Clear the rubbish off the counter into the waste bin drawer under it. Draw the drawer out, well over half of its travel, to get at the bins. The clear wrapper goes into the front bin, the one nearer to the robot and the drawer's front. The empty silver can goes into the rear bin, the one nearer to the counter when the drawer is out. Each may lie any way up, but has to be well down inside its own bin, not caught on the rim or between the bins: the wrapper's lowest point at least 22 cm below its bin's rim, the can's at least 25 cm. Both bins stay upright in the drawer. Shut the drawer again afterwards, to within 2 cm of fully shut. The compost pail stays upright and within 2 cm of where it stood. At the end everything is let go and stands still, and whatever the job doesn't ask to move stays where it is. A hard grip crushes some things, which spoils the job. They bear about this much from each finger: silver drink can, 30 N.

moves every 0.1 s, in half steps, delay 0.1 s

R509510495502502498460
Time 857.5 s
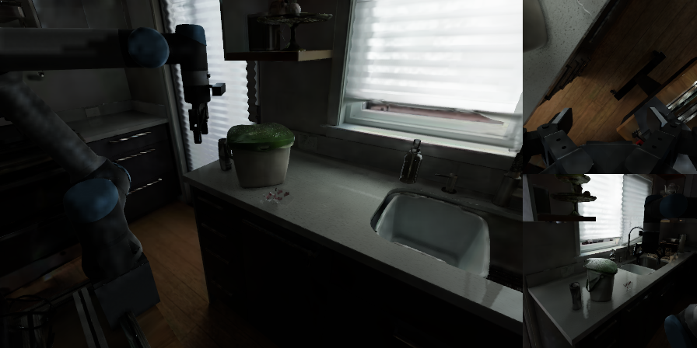C527 R452561443497600500499499400085

R515518489506504499460
R537544476515512495460
R550562465519516494460
R571588449525524490473
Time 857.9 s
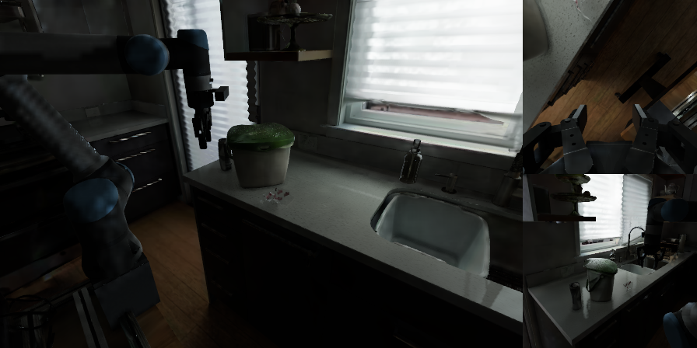C527 R457566440499600505495505400047

R578598444529526489485
R585606438533528487500
R584604440533526487500
R584606440533526489500
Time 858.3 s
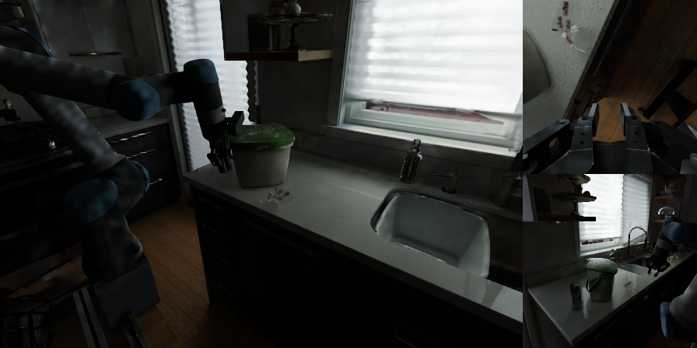C527 R472583430509597523480525405026

R584606440533528489500
R582608440533528489500
R584606440531528489500
R582606442531526489500
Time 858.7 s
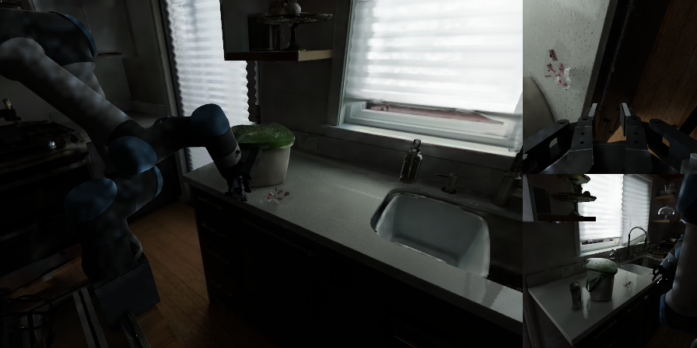C527 R488601419523589540467545417026

R582606442533526489500
R582606446533526489500
R581606450531526491500
R574608483525520494500
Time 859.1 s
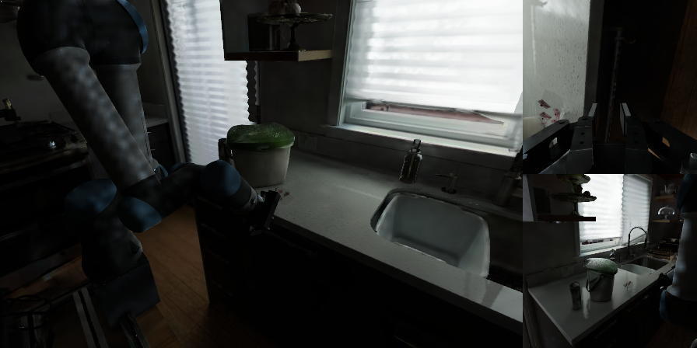C527 R504620408537577552459563434026

R571608509519514496500
R560596542510506499500
R551586553
R531558549
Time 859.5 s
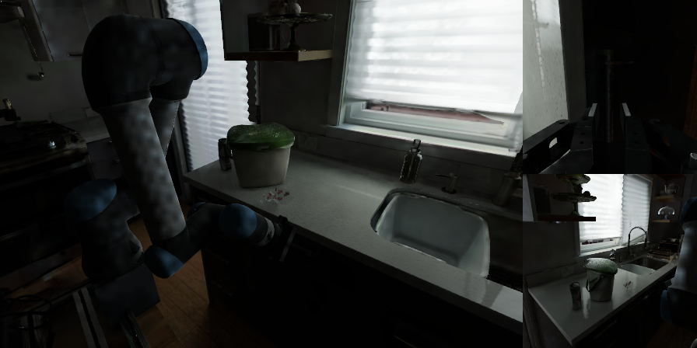C527 R517638410544571556456571444026

R519542534
R505518515
R501510506
R498502502
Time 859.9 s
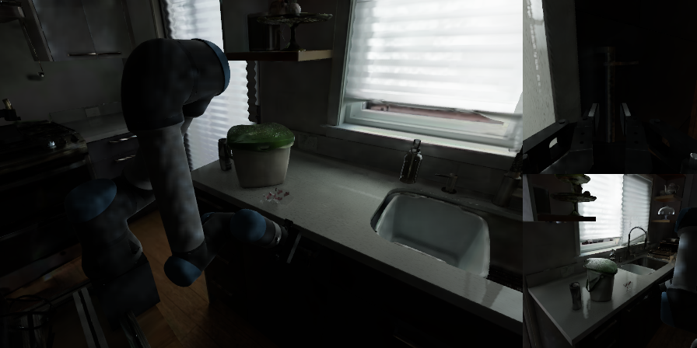C527 R521645415543571556456571445026

R498502502
R496502502
R496502502
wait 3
R503510506
R507518513
R516532526
R521540532
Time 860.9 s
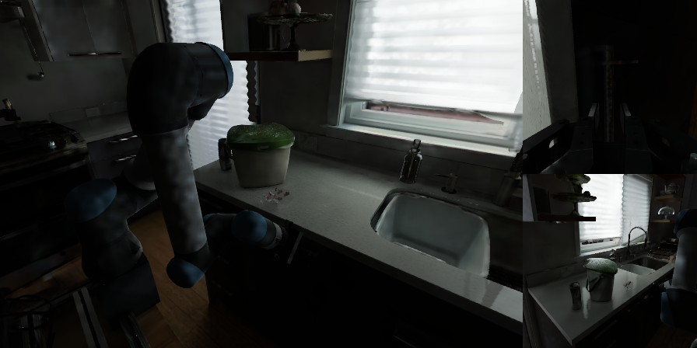C527 R522647417543571556456571445026

R521538530
R516528522
R513520515
R513518513
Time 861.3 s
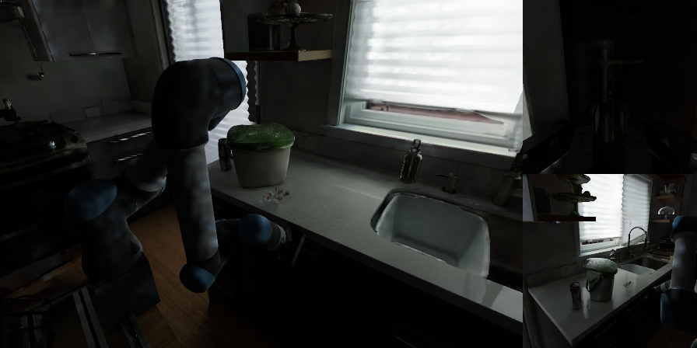C527 R525653422543571556456571445026

R507510509
R504504502
hold
hold
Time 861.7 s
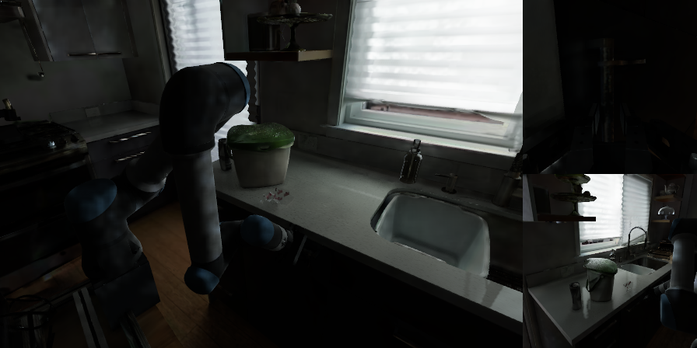C527 R526655423543571556456571445026

hold
R498502496
R495504491500502498500
R486504482498502500500
R479504474496500504500
R466502458491500507500
R455502445487500511500
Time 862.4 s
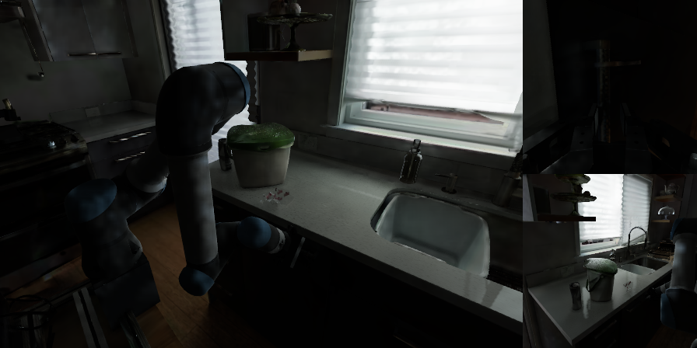C527 R524655420543572555456570444026

R446502432485502513500
R443502430485500513500
R441502428485500513500
R441502426485500513500
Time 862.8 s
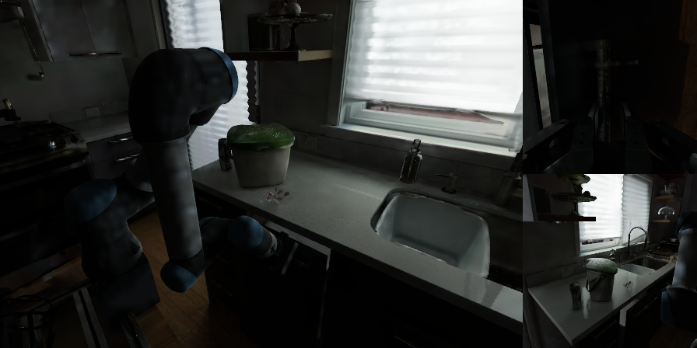C527 R515655409538579548451562438026

R441502426487502513500
R441502426489502511500
R441500428491500507500
R443500428491500505500
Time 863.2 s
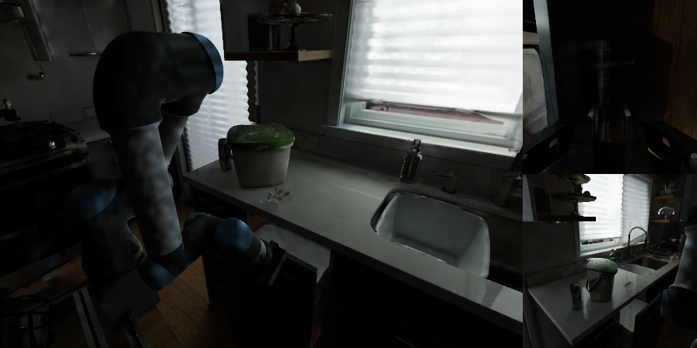C527 R505655396533585542447553434026

R443500428494500503500
R443500428
R443500428
R443500428
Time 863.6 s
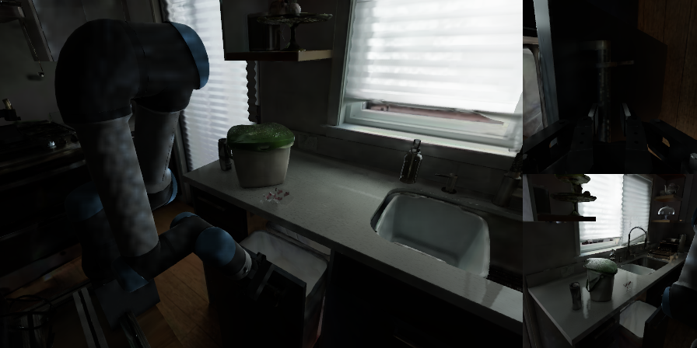C527 R495655383531586540447551432026

R443500428
R443500428
R443500428
R445500428
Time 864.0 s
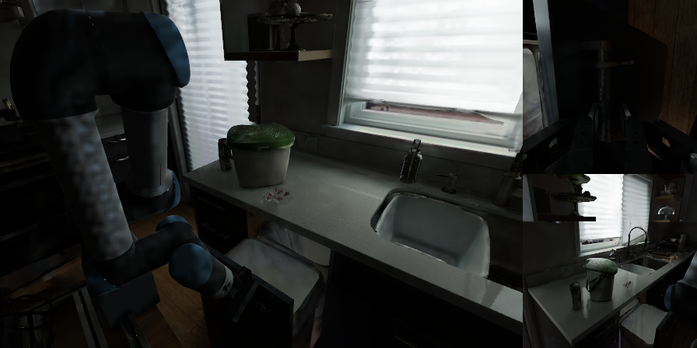C527 R485655371531586540447551432026

R445498428
R445498428
R443498428
R445500428
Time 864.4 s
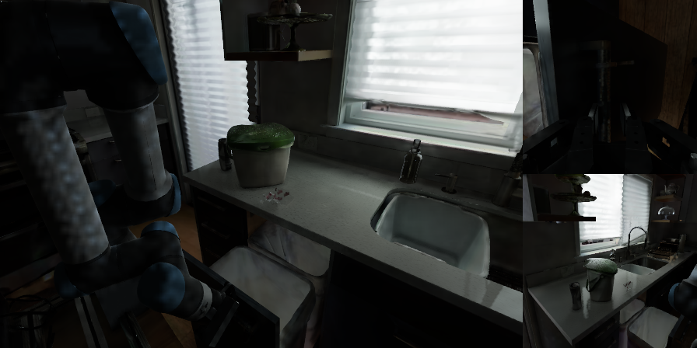C527 R475655358531586540447551432026

R452500437
R459498446
R472498461
R481498472
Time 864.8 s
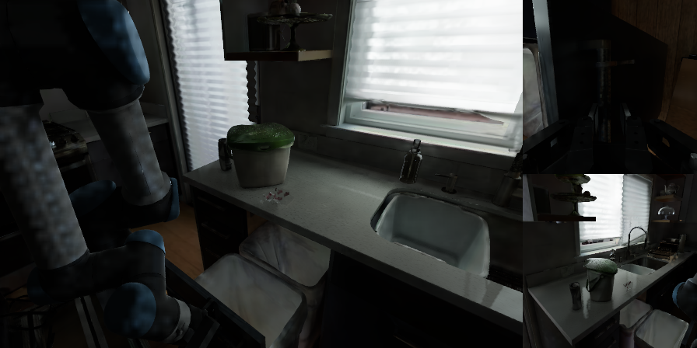C527 R466656348531586540446551432026

R491498485
R497498492
R501498494
R501498494
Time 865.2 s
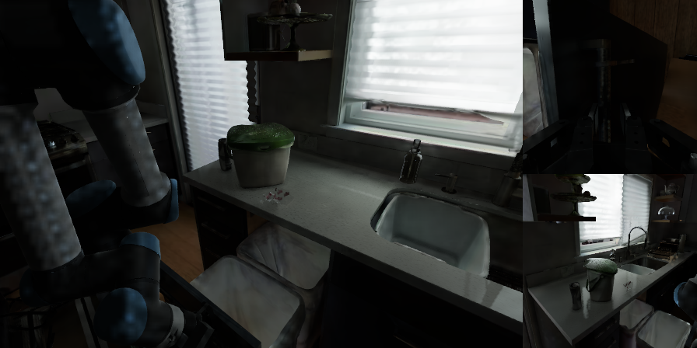C527 R465655346531586540446550432026

R501498494
R501498494
R500498496
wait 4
R497488494
R493476489
R487456485
R485444484500502502500
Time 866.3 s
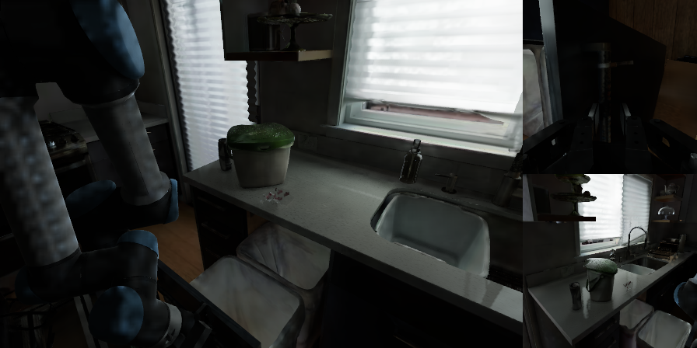C527 R464652344531587539446550432026

R501422512495508510500
R516410540490514515500
R529394569486520523540
R530388577483522524540
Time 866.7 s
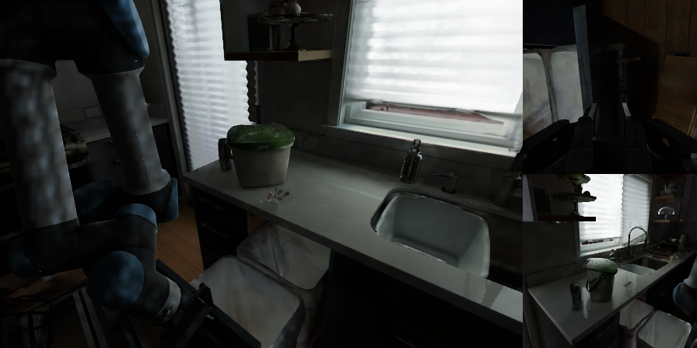C527 R465638347528590534439543433027

R527386587483522524540
R523392591486522523540
R508406599488520519533
R499416606490518517521
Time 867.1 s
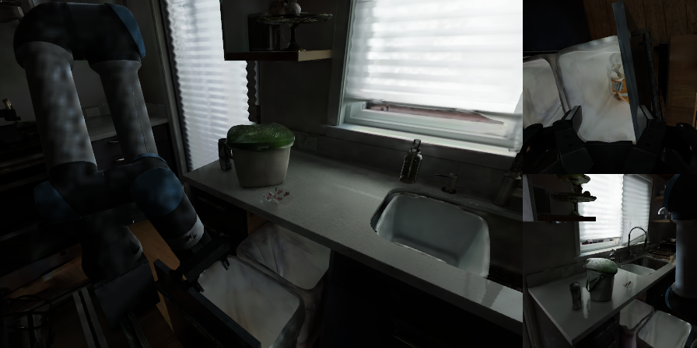C527 R470617361518596521425527440070

R480432617493514511509
R471442624493514509500
R459454633495514508500
R452460636497514506500
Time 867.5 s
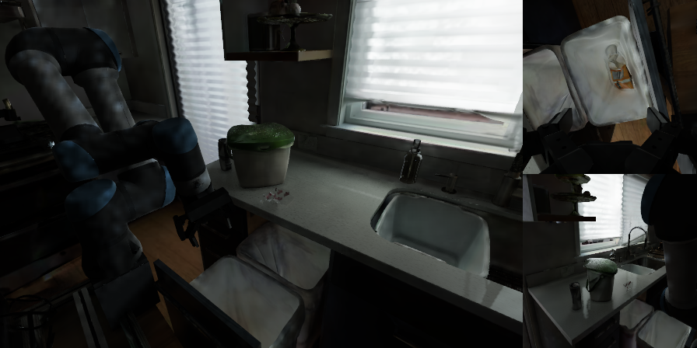C527 R466604382512598514417518446085

R448462639497512506500
R448462637497512506500
R448462637497512508500
R448462635497512506500
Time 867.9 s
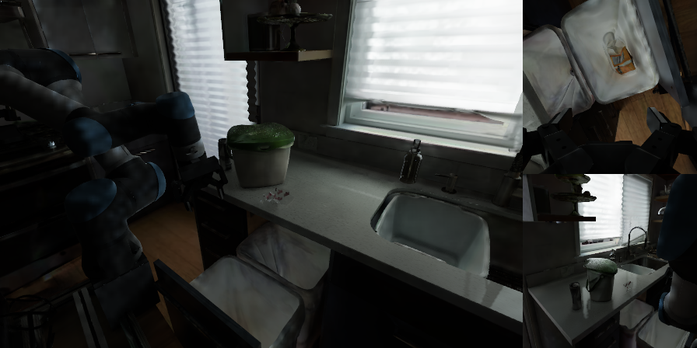C527 R458596407510599510413514453085

R450462638497512506500
R450462638495512506500
R450462636495512508500
R448462635495512508500
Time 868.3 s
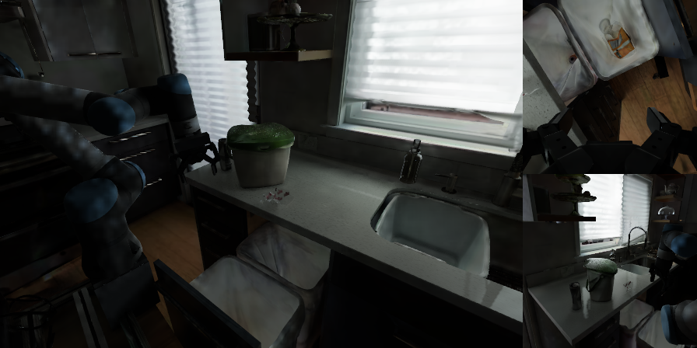C527 R449589432508599507409511460085

R448462634497512506500
R448462635497512506500
R448464634495512506500
R450464636495512508500
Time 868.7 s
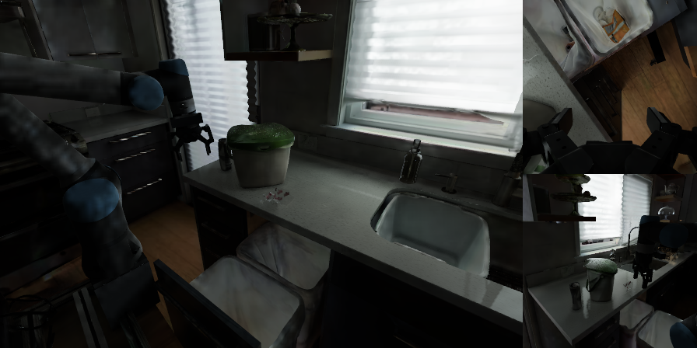C527 R440581456506600505406507467085

R452466634495512508500
R454466634495512508500
R467474631495512506500
R479480633495510506500
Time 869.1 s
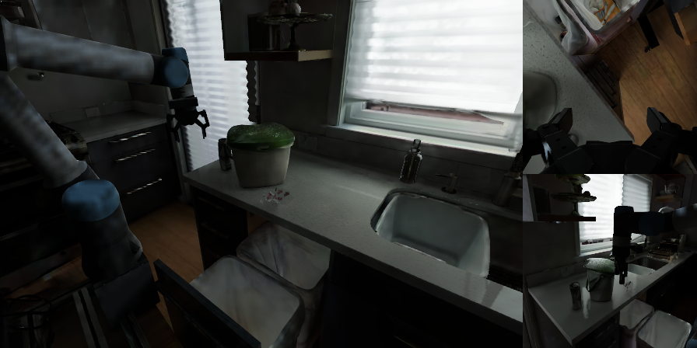C527 R432573481503600502403503475085

R499492629496510504500
R511498630496508504500
R532512626498508504500
R546518625498508504500
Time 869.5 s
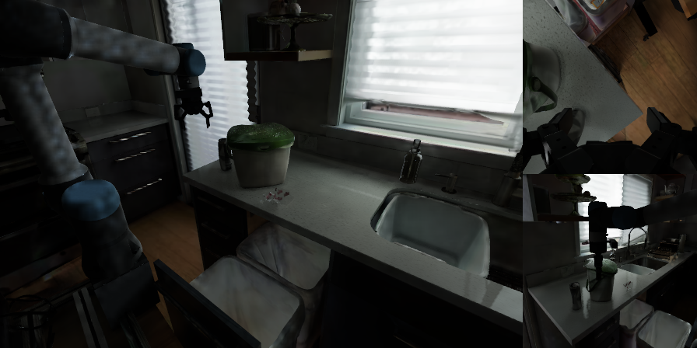C527 R433570505501600501402501481085

R562528625498508502500
R568532623498508502500
R565534611498506502500
R556530598
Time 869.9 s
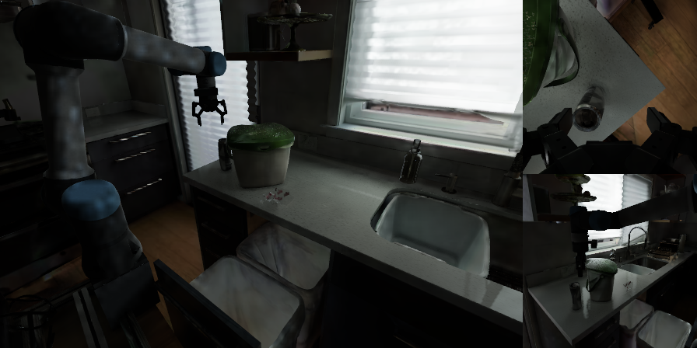C527 R445574527501600500401501486085

R537522568498504502500
R523520547
R506516519
R501512510
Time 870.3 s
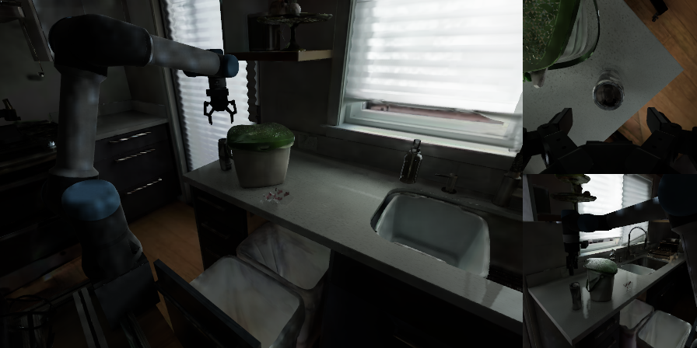C527 R453576539501600500401501489085

R494510501
R494510501
R494512499
R494512499
R496508500
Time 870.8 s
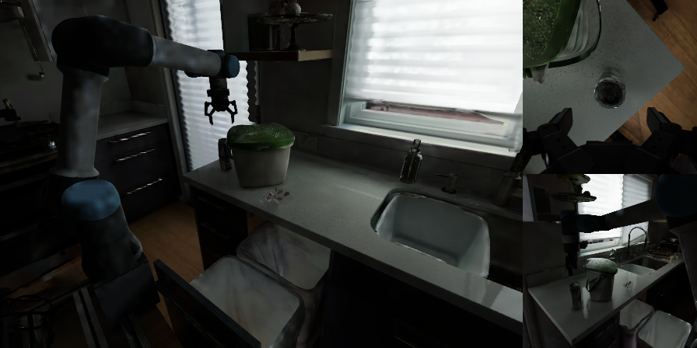C527 R453577540500600500401500489085

R498506500
R498504500
hold
hold
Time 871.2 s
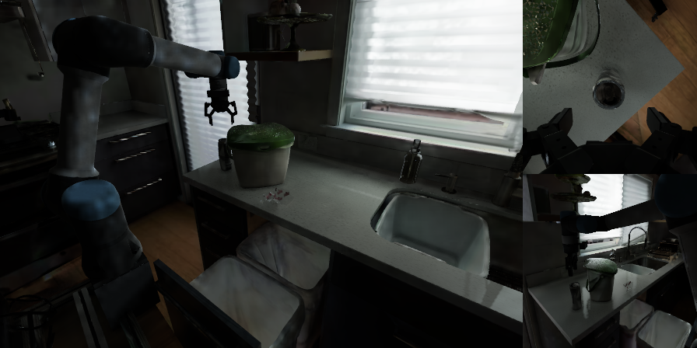C527 R452577540500600500401500489085

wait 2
R500516498500502500500
R500530498500506500500
R502562500500512500500
R504584500500516500500
R504590500500516500500
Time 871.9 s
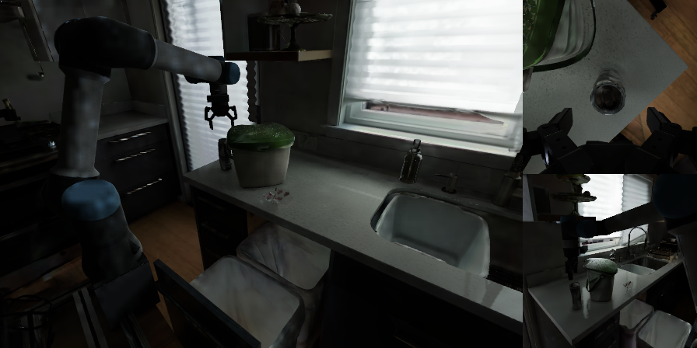C527 R452585540500600500400500493085

R504580498500514500500
R504558500500508500500
R504544498
R502520500500500498469
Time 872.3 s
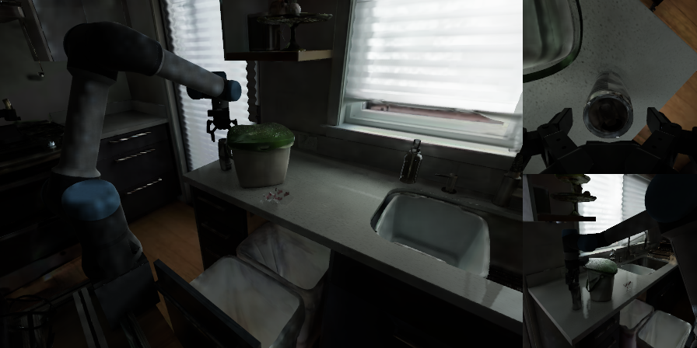C527 R452598540500600499400500500085

R502508498500500498469
R502500500500500500472
R502500498502500500487
R502498500
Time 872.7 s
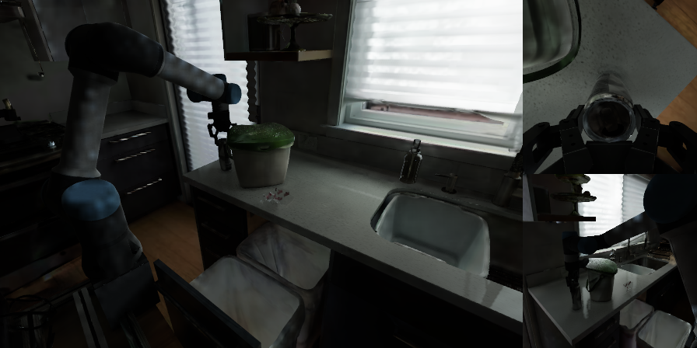C527 R452600540500600499400500500055

hold
hold
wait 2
R500486502
R495474506
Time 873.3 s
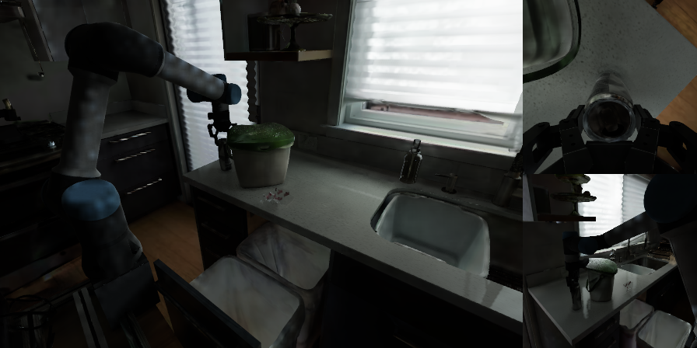C527 R452600540500600500400500500055

R482450500
R472434495
R448446453500502500500
R430470415502504498500
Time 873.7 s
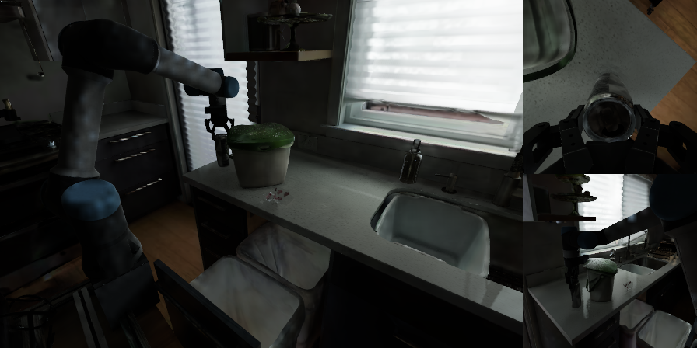C527 R449593538500600499400500500055

R415488381502506498500
R415488381502506498500
R424490380500506500500
R430492380502506498500
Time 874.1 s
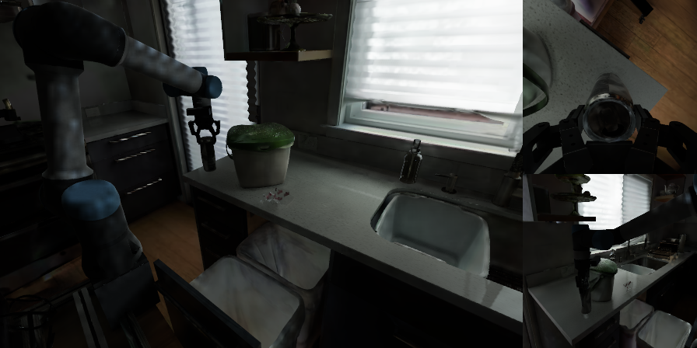C527 R435591518500600499400500504055

R452496381502508498500
R470498382504510498500
R501500386504514498500
R520502385504516496500
